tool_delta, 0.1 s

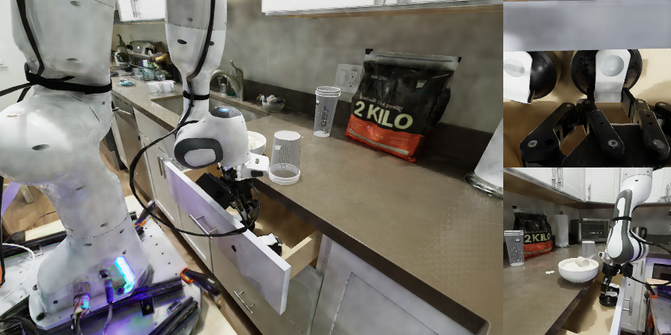R -15 498 586, 13 98 11, -63 0 78, 40. Camera 380, 0 49 87, 100 -1 0

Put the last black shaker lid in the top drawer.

R500498500501500500516
